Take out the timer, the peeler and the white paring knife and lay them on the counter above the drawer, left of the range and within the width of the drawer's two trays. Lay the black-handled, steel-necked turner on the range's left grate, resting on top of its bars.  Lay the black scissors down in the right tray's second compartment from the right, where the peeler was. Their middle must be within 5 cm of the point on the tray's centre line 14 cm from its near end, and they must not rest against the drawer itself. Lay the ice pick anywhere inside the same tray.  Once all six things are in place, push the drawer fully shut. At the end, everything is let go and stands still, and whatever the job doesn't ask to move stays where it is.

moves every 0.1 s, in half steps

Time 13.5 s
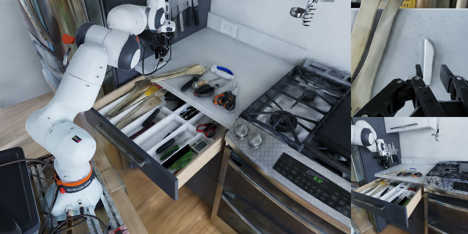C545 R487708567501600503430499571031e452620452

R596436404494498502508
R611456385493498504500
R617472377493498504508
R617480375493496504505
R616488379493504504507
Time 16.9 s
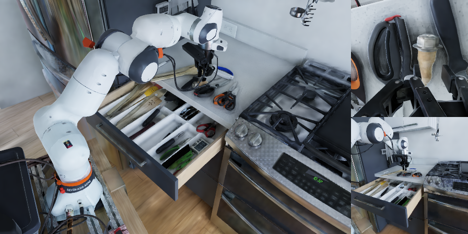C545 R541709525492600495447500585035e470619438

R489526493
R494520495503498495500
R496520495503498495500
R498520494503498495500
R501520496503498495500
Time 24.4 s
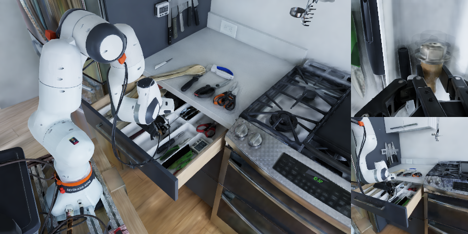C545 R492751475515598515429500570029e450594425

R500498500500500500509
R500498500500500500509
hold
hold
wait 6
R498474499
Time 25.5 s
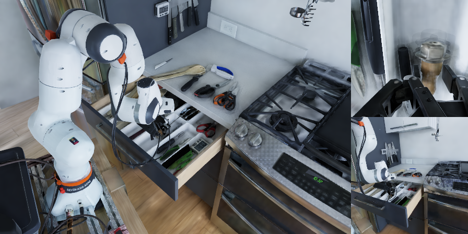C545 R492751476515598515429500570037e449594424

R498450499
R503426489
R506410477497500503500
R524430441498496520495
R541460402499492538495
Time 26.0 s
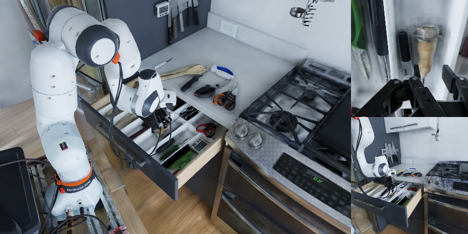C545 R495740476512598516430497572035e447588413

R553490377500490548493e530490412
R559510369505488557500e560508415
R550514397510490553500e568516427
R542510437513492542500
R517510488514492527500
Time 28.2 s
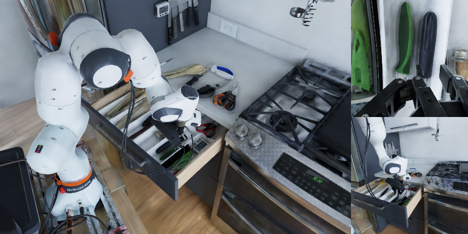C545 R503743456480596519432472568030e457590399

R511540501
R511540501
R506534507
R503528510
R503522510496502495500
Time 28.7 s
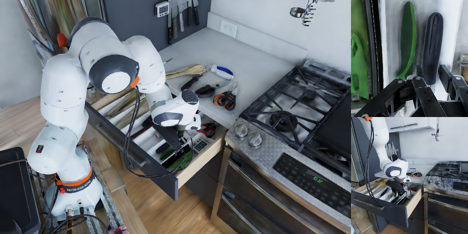C545 R502747456479596519432471567030e462593398

R505520509496502495500
R508520506496502493500
R511520503496502493500
R509522502496504493500
R507522502496504495500
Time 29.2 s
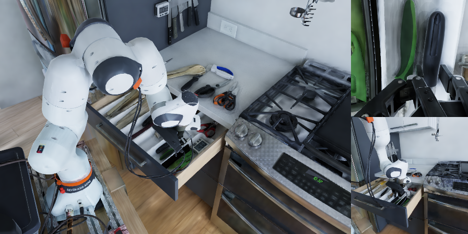C545 R502749457479596519431471566030e464594399

R507518502496504495500
R507516504496504495500
R507512504496502493500
R507512504496502493500
R507510502496502493500
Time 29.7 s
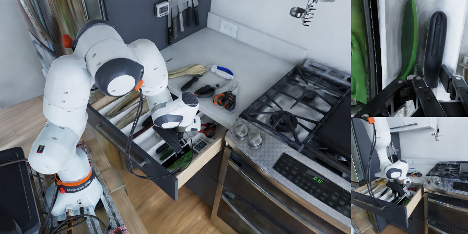C545 R502750457479596519431471566030e465595399

R507510502496504493500
R505508503496504495500
R502506499
R501504498
R501504498
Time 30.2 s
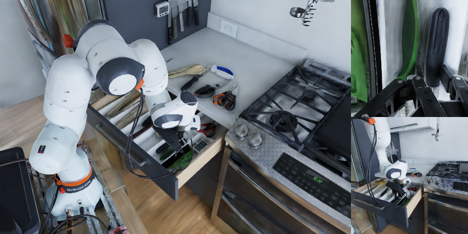C545 R503751457481596518431473567030e465595400

R501504498
R501504496
R499504496
R499504496
R499504496
R499504496
R499504496
R504502493497500497500
R509502487496500495500
R512502484494500493500
R515502479494500493500
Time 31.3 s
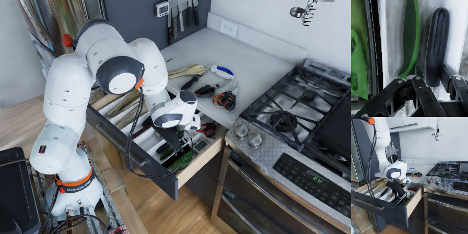C545 R504751457482597517431475568030e465595400

R518502476493502492500
R519502471493502492500
R516502470493502492500
R514500469492500494500
R506496473494500495500
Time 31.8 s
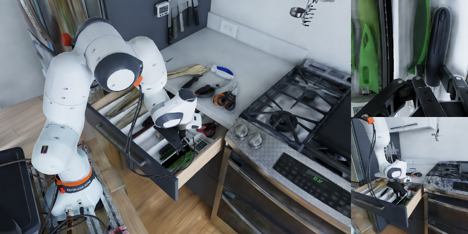C545 R507751456487598514430481569030e464595402

R503492476
R495492483495502497500
R490492488493500496500
R484494494492500494510
R479498500489500493510
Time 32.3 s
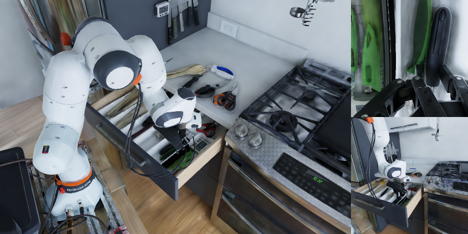C545 R507751455488599512429484569036e463594403

R479506498492500494509
R484510494494502495500
R491508490
R498510486496502495500
R500514485494500493500
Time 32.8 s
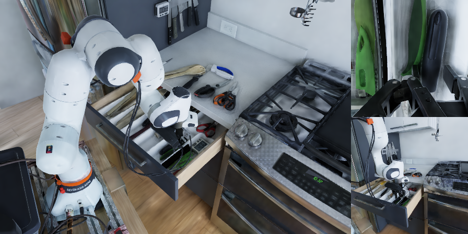C545 R506753456492599509429488570040e462595407

R498512488494500493500
R497514489489500491500
R498516486486502488500
R495516485489502491500
R493514485493502496500
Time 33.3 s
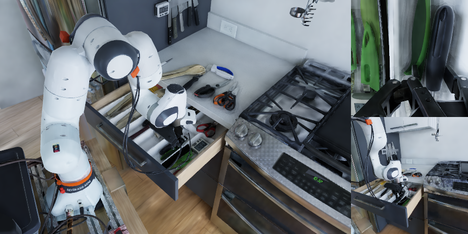C545 R507754456499600502428498570040e461595412

R491512484
R491512484
R491512484
R491512484
R491512484
R491512484
R491512484
R491512484
R491512484
R491512484
R491512484
R493510485
R498506486
R501504489499500502507
R505504490499500502507
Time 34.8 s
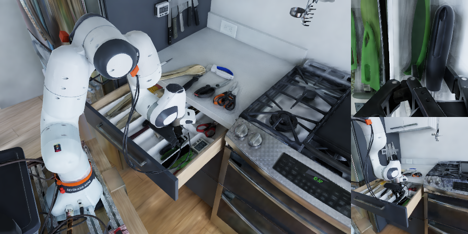C545 R507754456500600502429498570044e460595412

R507500494499500502506
R507496496
R508494498
R503492497
R494492502499500502481
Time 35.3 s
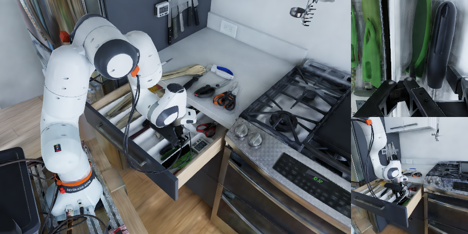C545 R508754456500600502429499570048e460595413

R489492503499500502481
R485492507499500502483
R487494504499500502493
R485498500
R489502497
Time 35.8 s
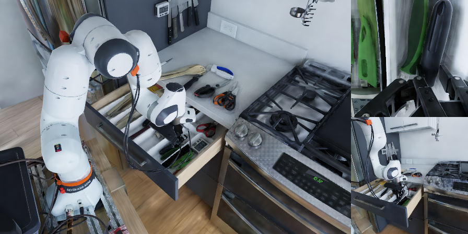C545 R508753458500600502428499570028e460595413

R490504495
R494508493
R495510491
R497512490497502503506
R498512488497502503506
R498512488499502502505
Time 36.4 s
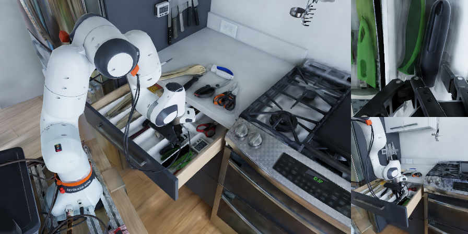C545 R507754458500600502428499570034e460595413

R498512488
R498512488
R499512490
R497512490
R497512490
R497512490
R497512490
R497512490
R497512490
R497512490
R497512490
R497512490
R498506494499502504500
R499500496502504506500
R501496498502506508500
R502492499505508509500
R499492502503508510500
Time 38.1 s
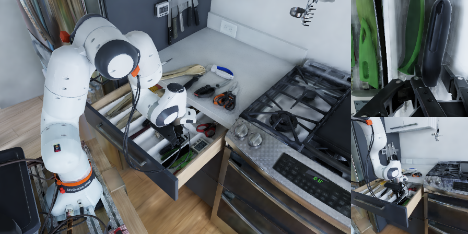C545 R508754458499600503431497572034e461595412

R495492504502506508500
R493492504500504506492
R493494504500502506492
R491496505500500506494
R490496503500500506500
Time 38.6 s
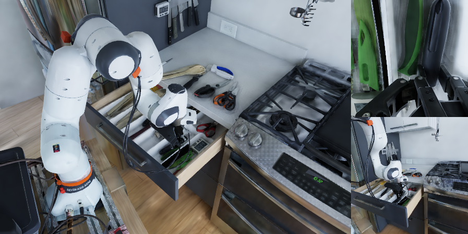C545 R508754458499600504432496574025e461595412

R493498504
R497498503
R497502503
R499504502
R498504501
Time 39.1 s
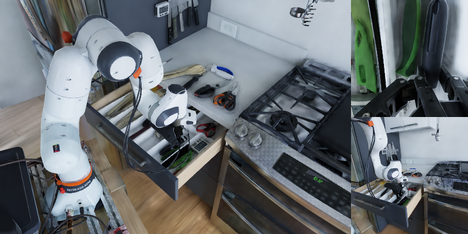C545 R508755458498600504432496573026e462596412

hold
hold
hold
hold
hold
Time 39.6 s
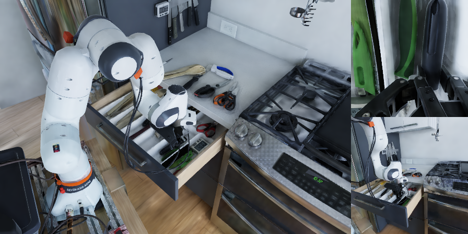C545 R507756458497600504433495574026e463596412

R502496499
R500496500
R500496500
R500496500
R500496500
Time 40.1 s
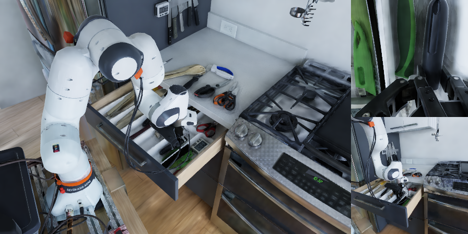C545 R507755458496600504433495574026e463597412

R500496500
hold
hold
R500496500500500500474
R500496500500500500474
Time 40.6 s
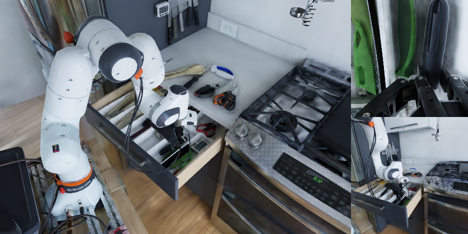C545 R508755458496600504433494574024e463597412

R498496501500500500476
R498498501500500500476
R498498501499500498476
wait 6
R499492498
R499488498
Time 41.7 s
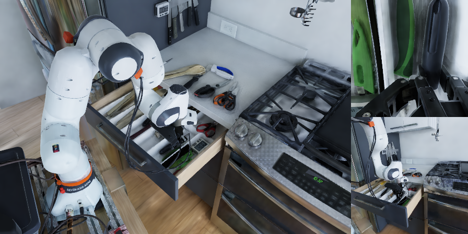C545 R507755459496600504432494573024e462596412

R499468496
R499450496
R494426495
R494408493
R493374492
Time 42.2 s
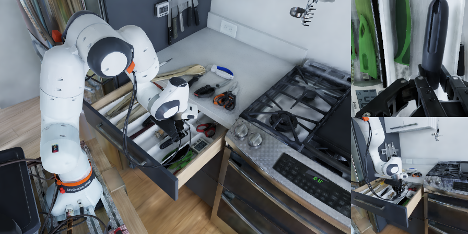C545 R508745460497600504433495574024e454591410

R494348487
R487330504
R480320518
R467338556
R458356590
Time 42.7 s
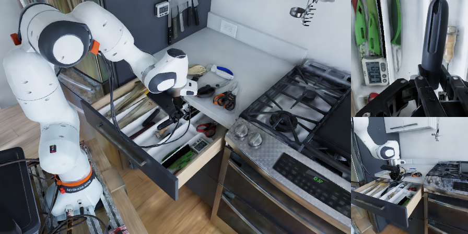C545 R506716465497600503432496574024e431582405

R453388623
R450410647
R460434665501504504490
R471448674502504506490
R492466680500504506490
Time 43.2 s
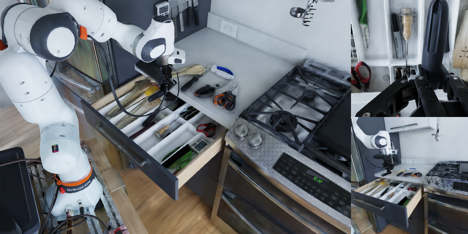C545 R495698491500600504431497572024e426582407

R508482686500504506490
R525500693500506508490
R535512698501506510490
R542524702501506510490
R547530705501506510490e649620626
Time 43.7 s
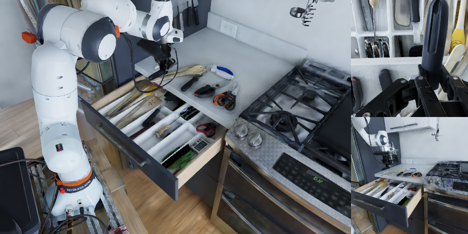C545 R495694523500600504430497572024e445590419

R551534704498506509490e628640641
R555538703498506507490
R556546700498506507490
R557550688498508507490
R554550645499510504490
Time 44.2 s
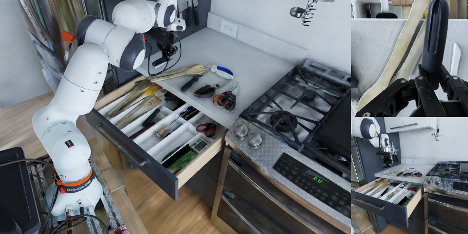C545 R497699555496600502429496570024e458612441

R561564619502512501490
R564574594504512501490
R553586557501510502490
R541594533500508500490
R534582517
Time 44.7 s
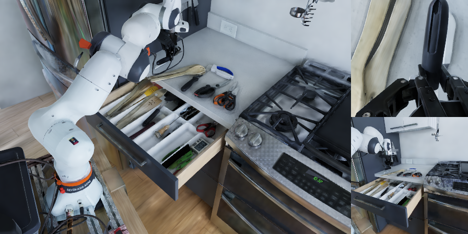C545 R501709569496600504431494572024e460631454

R530564508
R529550506
R527546506
R527540506
R527536506
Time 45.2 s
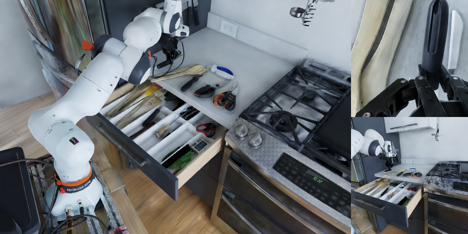C545 R501714569495600503431494572024e461635455

R527534506
R527532506
R527530506
R527530506
R523528506
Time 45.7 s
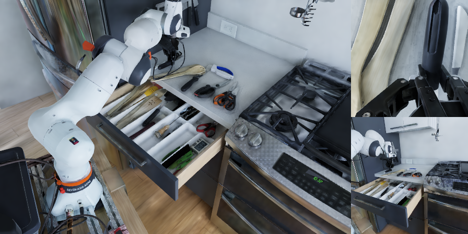C545 R503716569496600503432495573024e461636456

R516520506
R507510504
hold
R499494502
R498494501
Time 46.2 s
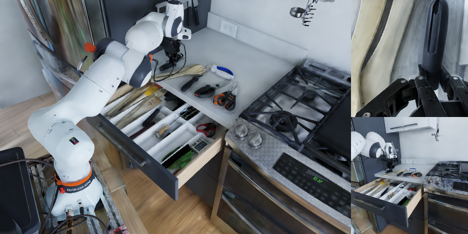C545 R505718570497600504433495574024e461638456

R498496499
R499500496
R498500494
R498500494
R498500494
R498500494
R498500494
R498500494498500501514
R498500494498500501514
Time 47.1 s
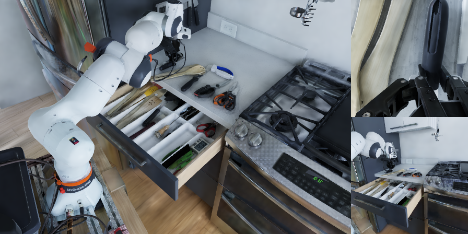C545 R505717570497600505433495574027e461638456

R498500494498500501514
R498500494498500501507
R498500494
R499500496
hold
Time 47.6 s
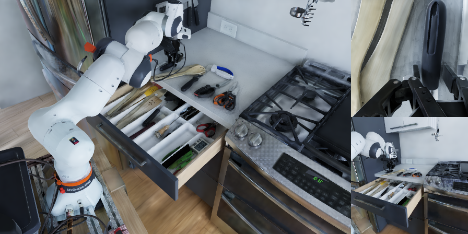C545 R505718570497600504433495574038e461638456

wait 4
R499472498
R499446498
R502416491
R502394485
R505402446500498500505
R508418408498498501505
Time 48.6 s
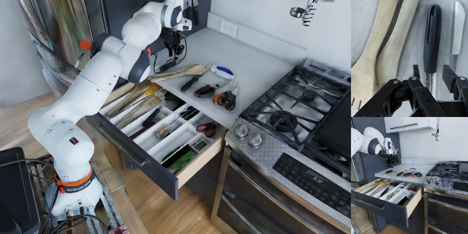C545 R507704566499600503433497574040e461630453

R510448361494496500511
R511468329494494500506
R507482314496494499510
R499492304495490497505
R491502298495490497510
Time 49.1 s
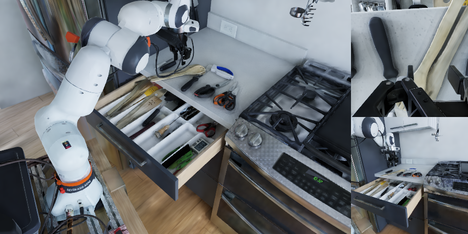C545 R514696538502600497433503575053e461608434

R487504299494488495506
R492500306498490494510
R500494312500490494506
R508500320500490492511
R519510327502490491506
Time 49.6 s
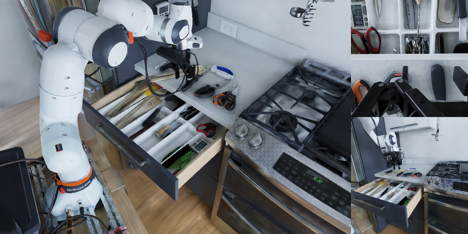C545 R518698502504599490432510573068e451591417

R531528340502490491509
R540544350502490491500
R551562365503490491508
R560576380503490491505
R570590391501490489508
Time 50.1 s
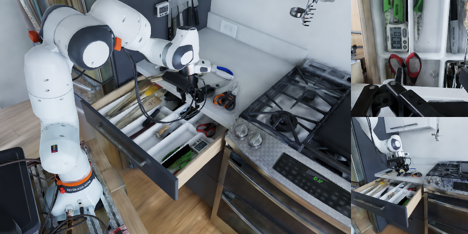C545 R527709471508599486432516572080e446587409

R575598402501490489500
R568618427502490491506
R562636448504490493500
R544640480505492494500
R531638505507494496500e593560530
